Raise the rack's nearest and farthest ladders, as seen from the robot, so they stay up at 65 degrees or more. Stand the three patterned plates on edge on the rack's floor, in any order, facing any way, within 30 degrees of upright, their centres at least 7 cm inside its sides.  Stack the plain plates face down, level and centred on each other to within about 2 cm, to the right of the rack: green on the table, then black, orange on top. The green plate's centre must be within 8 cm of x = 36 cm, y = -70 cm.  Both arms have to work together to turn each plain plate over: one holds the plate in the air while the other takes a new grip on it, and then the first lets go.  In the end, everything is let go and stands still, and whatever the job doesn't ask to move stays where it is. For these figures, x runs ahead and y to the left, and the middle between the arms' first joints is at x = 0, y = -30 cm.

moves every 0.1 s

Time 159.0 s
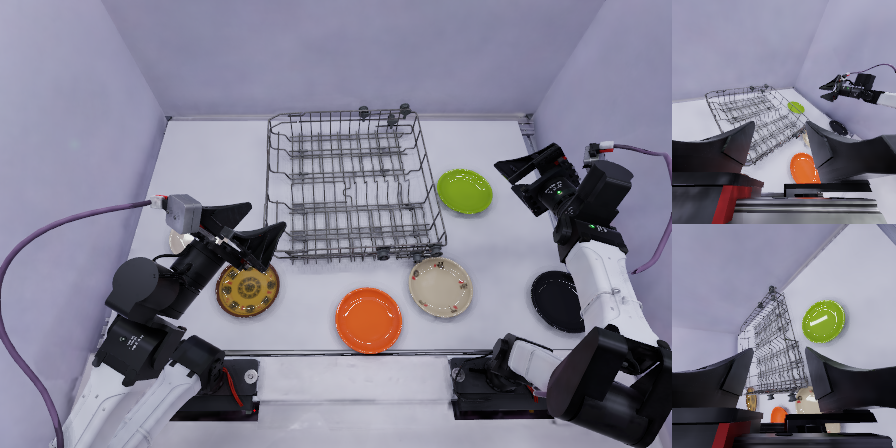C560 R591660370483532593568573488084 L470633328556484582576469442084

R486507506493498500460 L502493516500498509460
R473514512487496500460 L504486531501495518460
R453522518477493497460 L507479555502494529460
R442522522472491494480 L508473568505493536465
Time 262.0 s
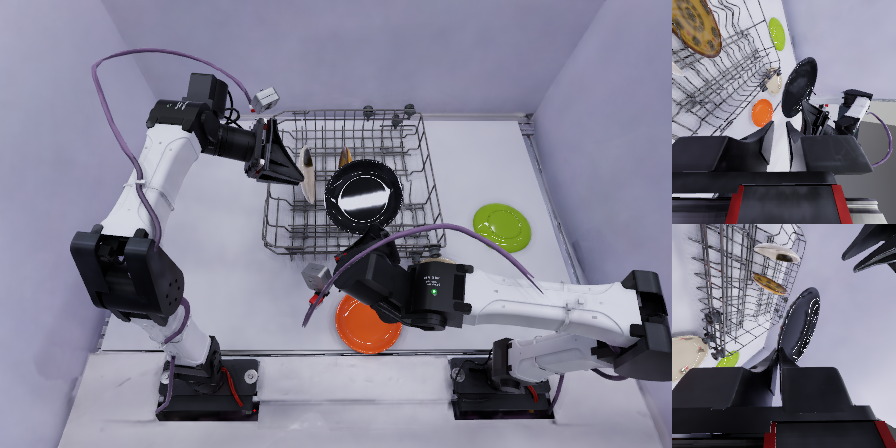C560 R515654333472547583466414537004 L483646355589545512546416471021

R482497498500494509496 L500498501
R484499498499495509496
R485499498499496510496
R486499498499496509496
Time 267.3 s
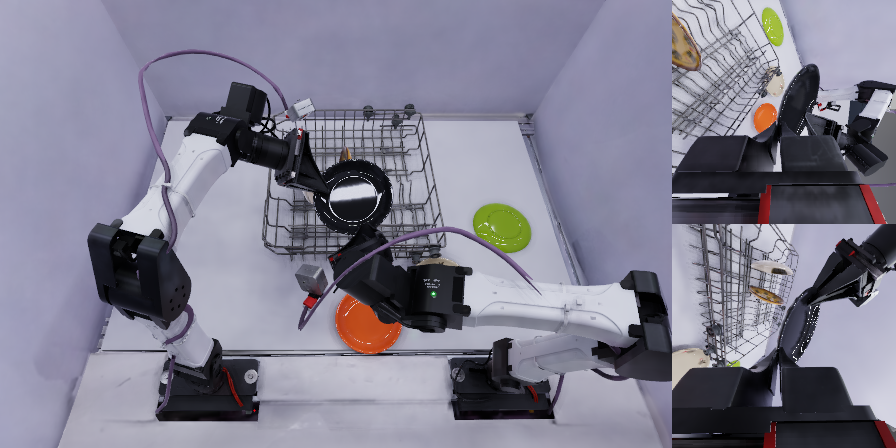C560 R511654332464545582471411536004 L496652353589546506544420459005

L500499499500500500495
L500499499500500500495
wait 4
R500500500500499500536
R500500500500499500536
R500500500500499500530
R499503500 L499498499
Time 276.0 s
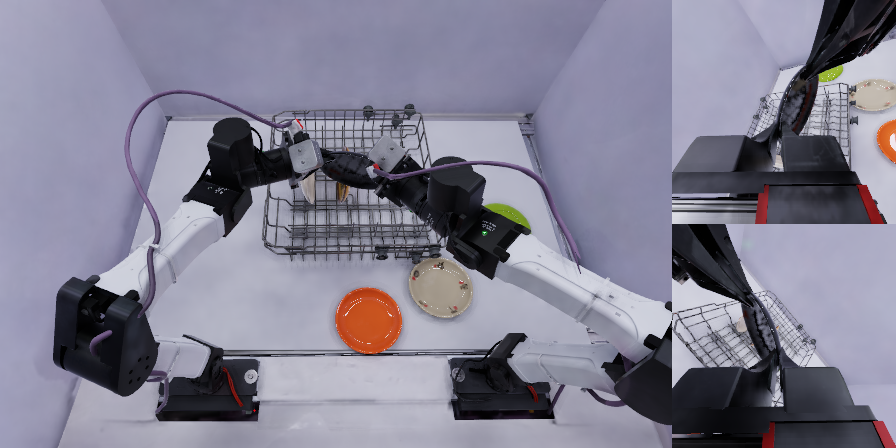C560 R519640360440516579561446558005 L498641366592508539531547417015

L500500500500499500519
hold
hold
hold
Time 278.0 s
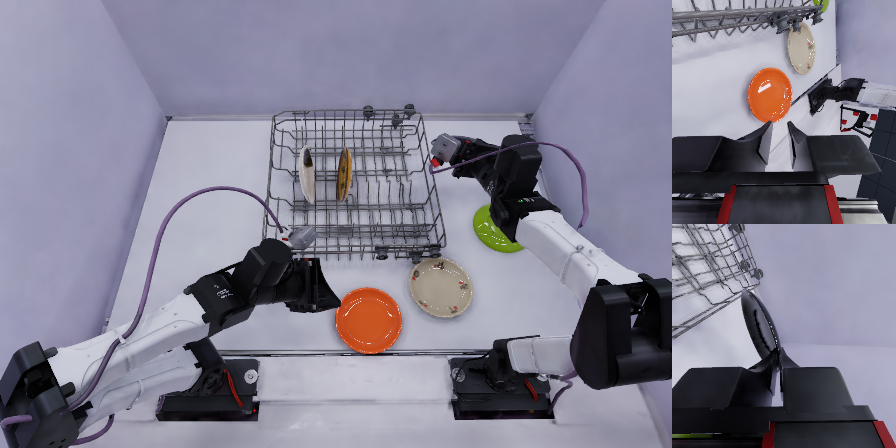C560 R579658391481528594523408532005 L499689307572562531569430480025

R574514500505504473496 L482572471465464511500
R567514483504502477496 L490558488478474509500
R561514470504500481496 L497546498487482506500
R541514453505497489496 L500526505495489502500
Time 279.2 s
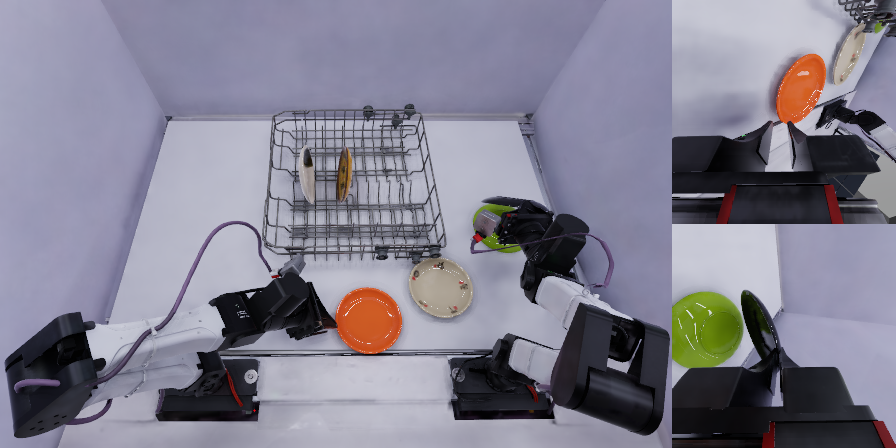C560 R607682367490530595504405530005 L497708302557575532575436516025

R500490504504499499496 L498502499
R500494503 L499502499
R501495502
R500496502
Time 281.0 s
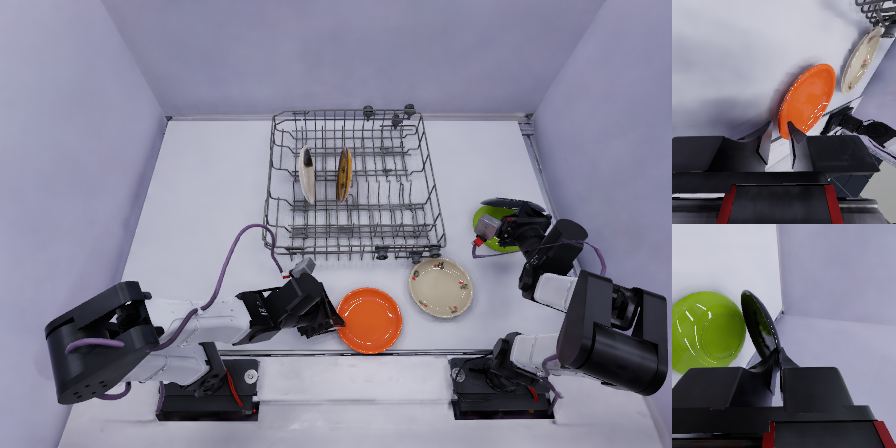C560 R608687368487527595504404528005 L502715305556577532576438518025

R497501497 L513493508502500496500
R497503496 L508497502500502499500
R498505496 L506497501
R498506496 L505497500
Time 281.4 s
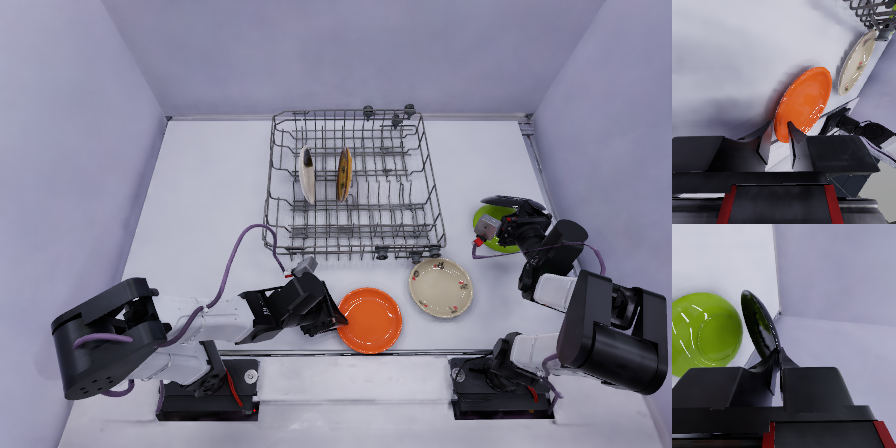C560 R608686368486526596503404526005 L503715306556576533575436518025

R498506496 L504497500
R499504497 L504497500
R500502498 L504497500
R500500500 L504497501
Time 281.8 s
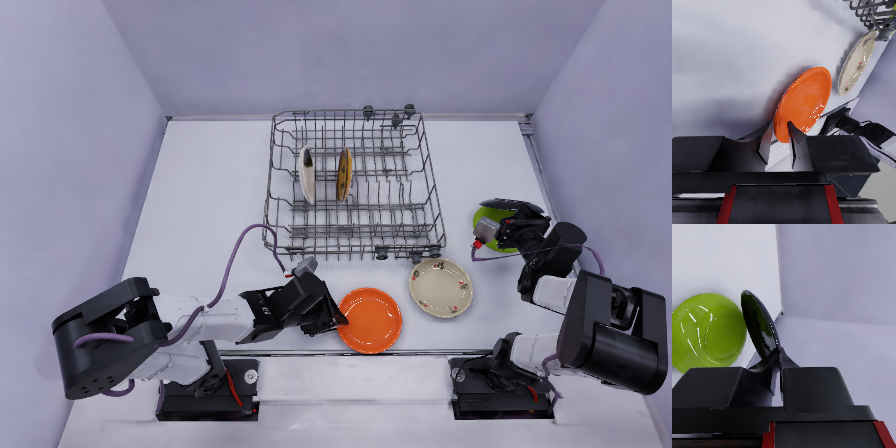C560 R607687368486527595504404527005 L503715306556576532575437518025

L503497501
L502498500
L502497500
L502498500
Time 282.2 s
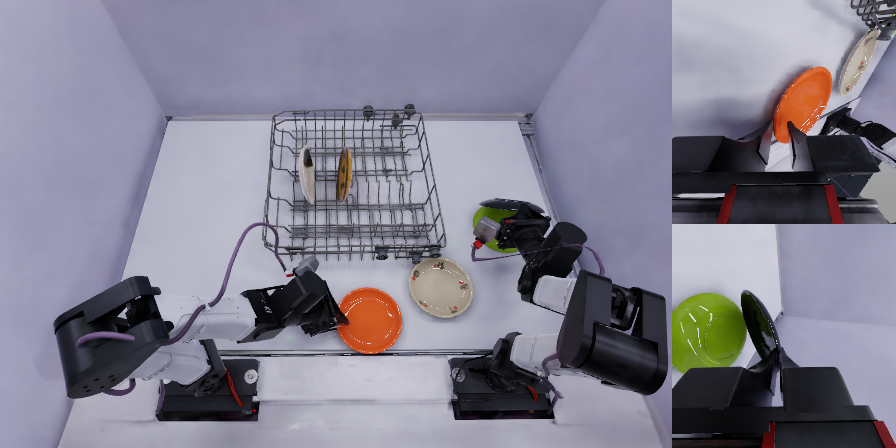C560 R607687368486527595504404527005 L504715306556577532576437517025

L502498500
L502497501
L502498501
L502498501
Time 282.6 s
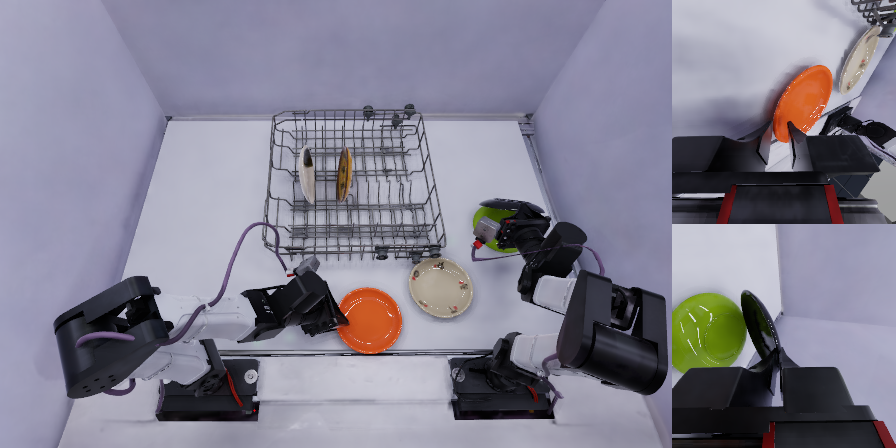C560 R607687368486527595504404527005 L504715305556577531576437516025

L502498501
L502498502
L501498502
L501498501
L501498501
L501498501
L501498501
L501499501
L501498501
L501499501
L501499501
L501498501501499499474
L501499501500499499474
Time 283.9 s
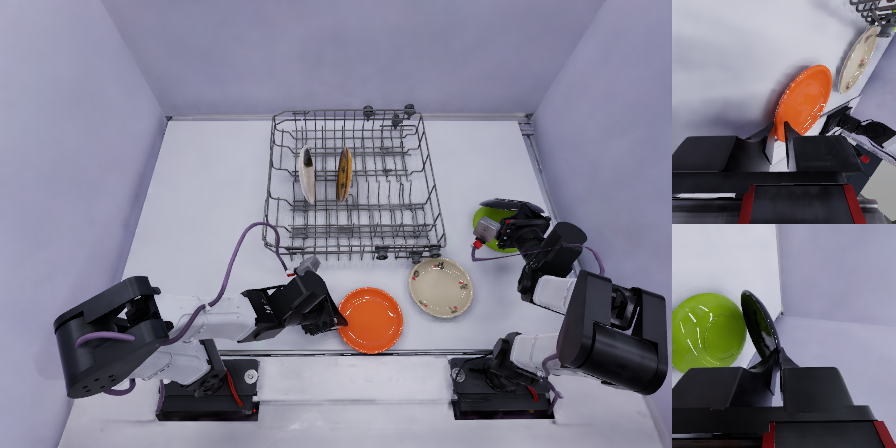C560 R607687368486527595504404527005 L504715306557576532575436516010

L500499501500499499485
L497503499499499501494
L496504499499499502495
L496504498499499502495
L496504498
L496504498
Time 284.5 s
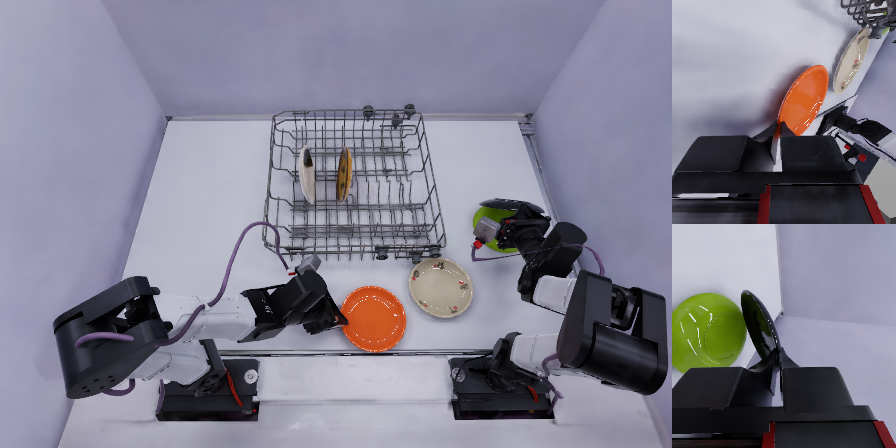C560 R607687368486527595504404527005 L505714306558575532574435516005

L497504498
L497504498
L497504498
L497504498
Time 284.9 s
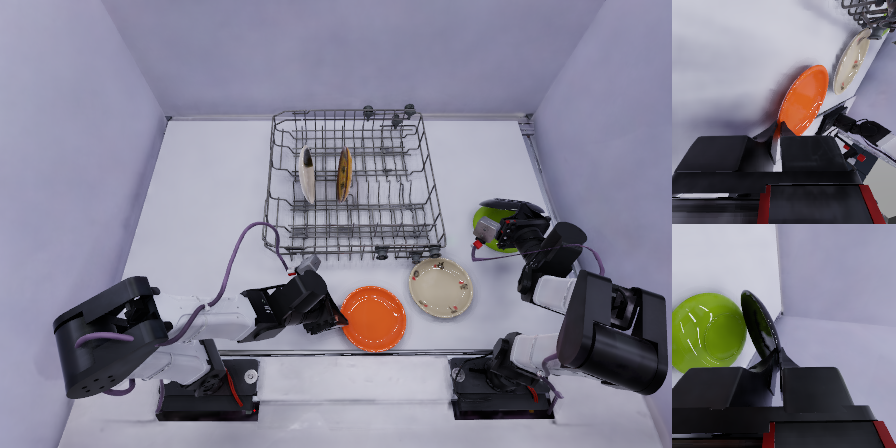C560 R607687368486527595504404527005 L505714306558575532574435517005

L497503498
L497503498
L497503499
L497503499
L497503499
L497503499
L497503499
L497503499
L497503499
L497503499
L497503499
L497503499
L497503499
L498503499
L498503499
L498502499
L498502499
L499502500
L499502500
R501503499496502500540 L502490501501501499495
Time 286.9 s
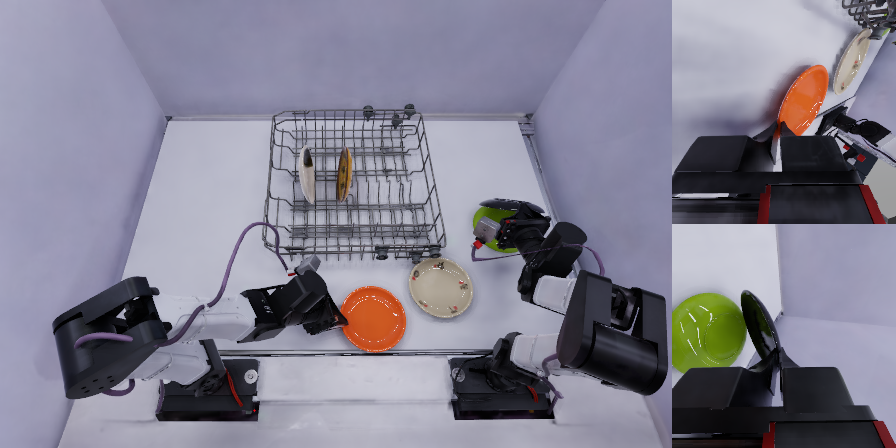C560 R607687368486527595504404528008 L505714306558575532574435517005

R502505498492504500540 L505479503502501497495
R502510492486503500535 L505467505504500495495
R500515487482502501500 L506458508507500492495
R497527481477500502500 L501449513514499488495
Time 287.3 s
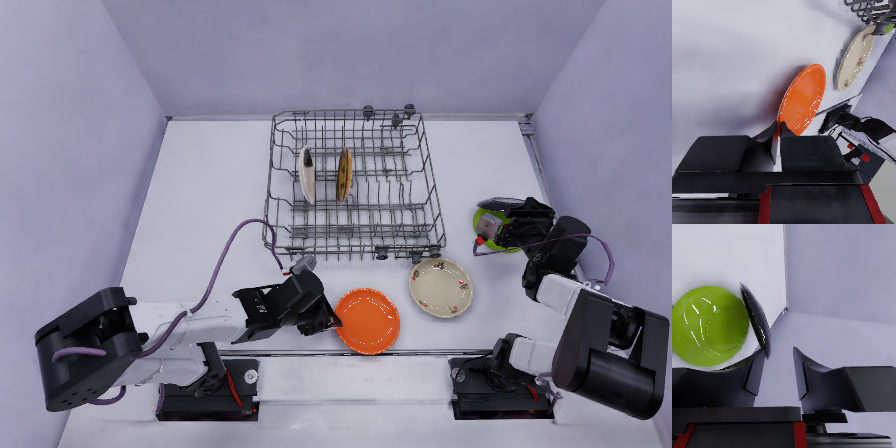C560 R609686366490535593504407536046 L501711304555577532577438515005

R496539477474500503500 L497441518520498484495
R495552474472500504500 L490432526529496480495
R495557474473500504500 L481431530535493480495
R496552478477500503500 L483429539534492483495
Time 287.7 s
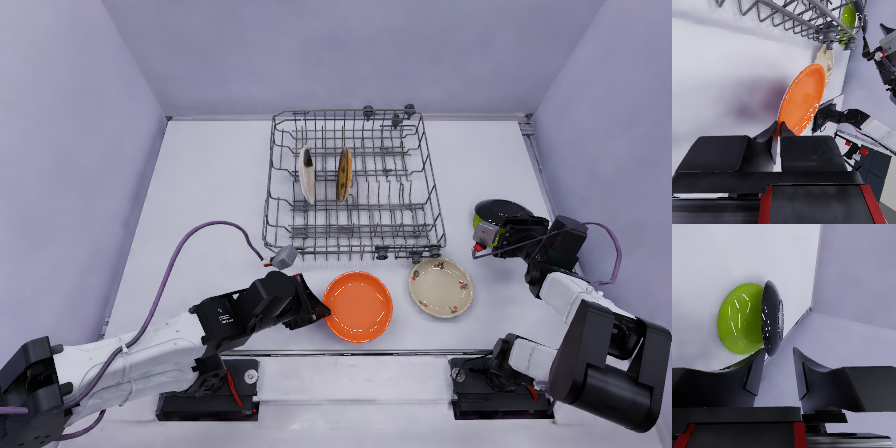C560 R608695361489553584507416553046 L496699308561564547571430503005

R497547483481499503500 L491424546531492485495
R497536488486499502500 L503416556527493487495
R497526492491499501500 L512405562524495488495
R498516492494499501500 L520390566528497486495
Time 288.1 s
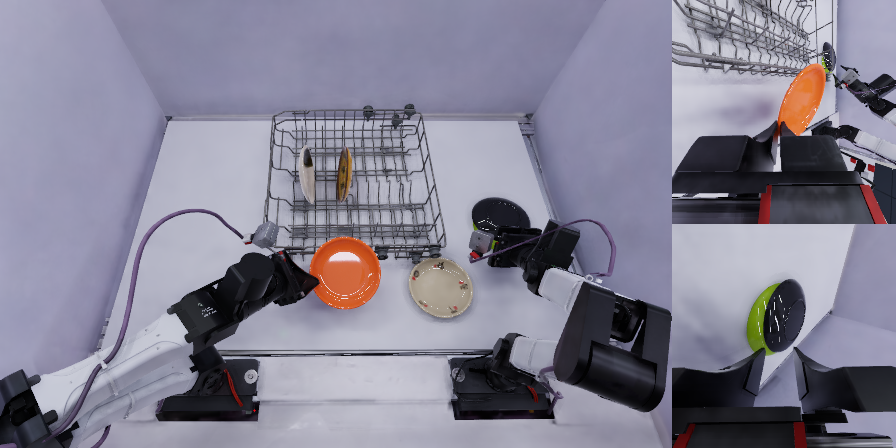C560 R607706357488564576508425565046 L489688321556552564571430495005

R497512491496499501500 L522384568531498484495
R496509484497499501500 L522388556536497483495
R494508478497499501500 L522387548541495482495
R493503472497499502500 L519408534537494485495
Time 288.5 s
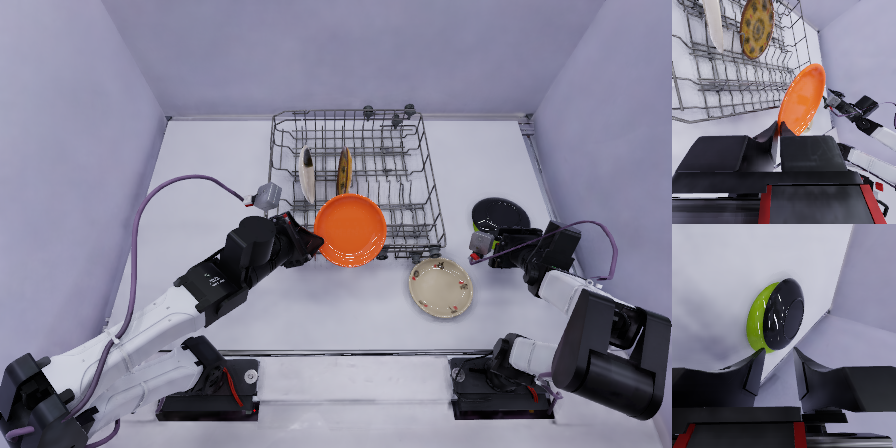C560 R608704356489563577506424564046 L492671338551539576573434485005

R492502467495499503500 L516427526532492488495
R485489473493499509500 L511438519524494487495
R476479480491497515500 L509442516520495486495
R459470498488496528500 L507445513516497484495
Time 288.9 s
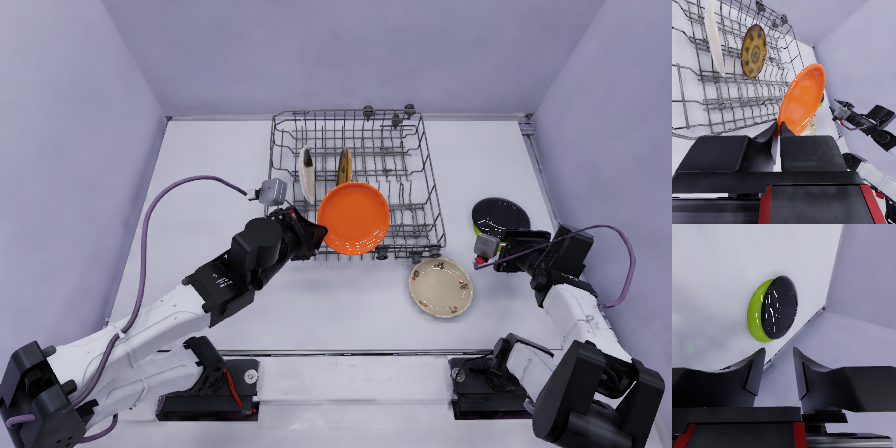C560 R606694351488562577508423563046 L493667341547532582577439480005

R446462515487496539500 L509446511515499483495
R432466520482496546500 L511447509514500483495
R425473517477496550500 L512447508514500482495
R422474510472497550500 L511449508513500483495
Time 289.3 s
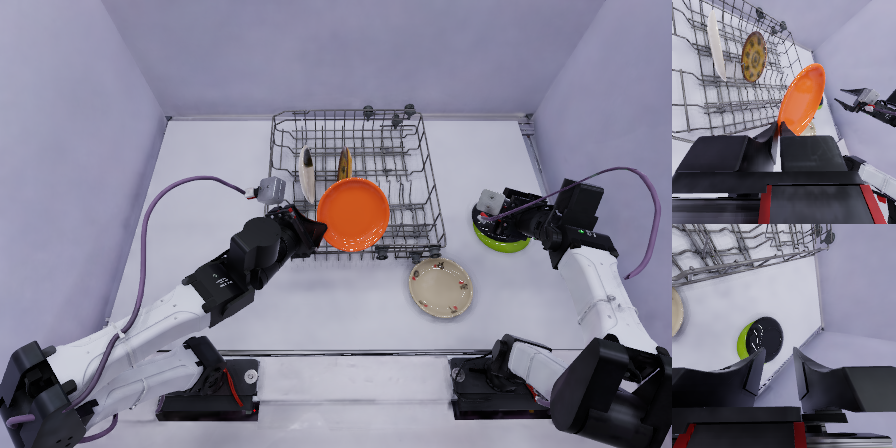C560 R591677362463559571529434570046 L493665342547528584576439478005

R421470505469498549500 L510453507512500484495
R420467498466498546500 L509458506511500486495
R419465493463497544500 L507464505509500488495
R420465486460496541500 L505472503507500490495
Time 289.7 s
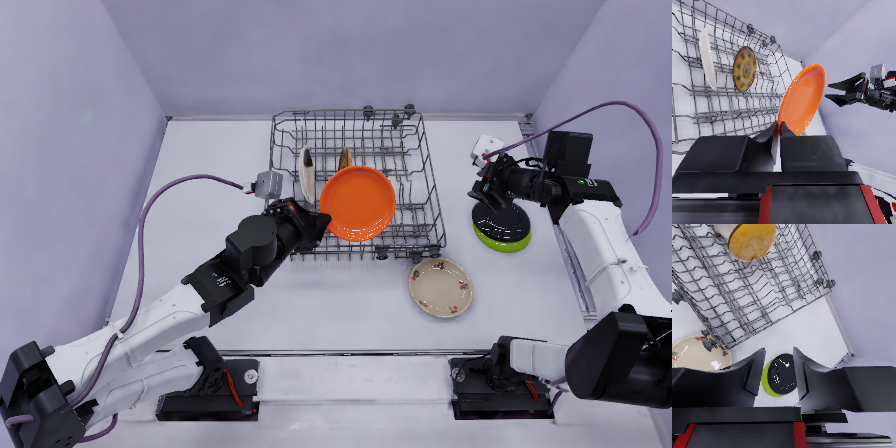C560 R569662367438554557546465582046 L495658343549519585571434474005

R421465481457495539500 L503480502505500493495
R424465475455495535500 L502488501503500496495
R427464471453494532500 L501493500
R437469469456494527500 L500497500
